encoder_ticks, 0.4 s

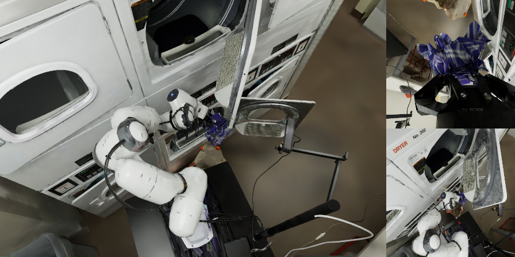R joints -126 -46 109 -144 17 159 77, 398 -296 1191, -16 -56 -81, 97 -26 -1, 41. Camera -165 44 2392, 41 -16 -90, -38 -92 -1
613,1523,3285,411,2237,3855,2926,41

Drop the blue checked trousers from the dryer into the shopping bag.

610,1527,3284,414,2236,3850,2921,88
